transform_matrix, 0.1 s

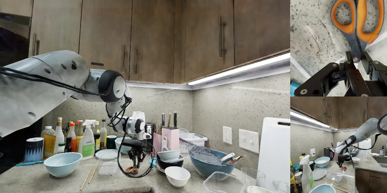R 731 37 13, 0 0 -100, 1 100 0, 23. Camera -26 -315 405, 92 38 6, 38 -93 4
matrix: -1.000 0.015 0.001 0.731 0.015 1.000 0.004 0.037 -0.001 0.004 -1.000 0.013; gripper: 0.023

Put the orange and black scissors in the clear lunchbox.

matrix: -1.000 0.015 0.000 0.730 0.015 1.000 0.004 0.038 0.000 0.004 -1.000 0.042; gripper: 0.000
